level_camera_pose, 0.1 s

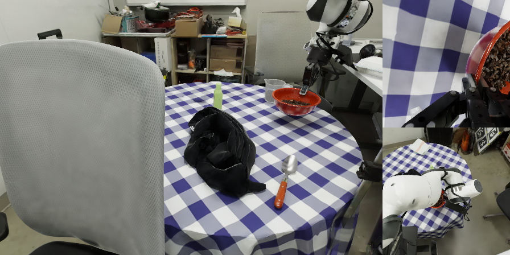R 425 343 808, -35 86 -36, -60 -50 -63, 7. Camera 439, -1 52 85, 100 1 0
R606586452465586464440450437007

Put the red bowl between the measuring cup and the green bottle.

R606586452465586464440450438001
